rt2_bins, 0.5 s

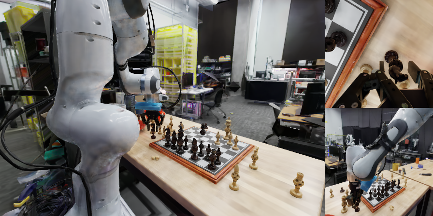R 406 278 50, 0 -1 -100, -51 86 -1, 44. Camera -109 -381 387, 65 72 -24, 75 -67 0

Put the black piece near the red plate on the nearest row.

0 128 128 130 128 129 128 253
